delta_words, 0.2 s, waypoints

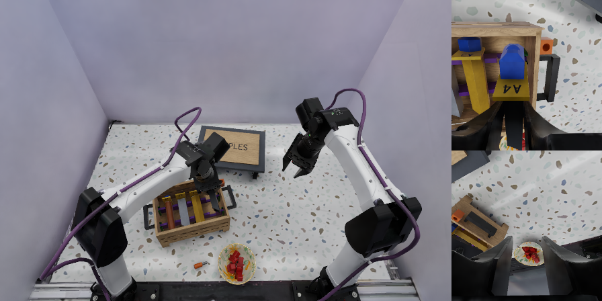R 220 641 432, -6 97 22, 84 17 -52, 36. L -36 713 402, 7 93 36, 95 -17 25, 20. Camera 871, 2 78 62, 100 -2 0

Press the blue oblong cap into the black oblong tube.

R open 1 L left 5 down 31 near 4 tipnear 2 tipleft 4 close 20
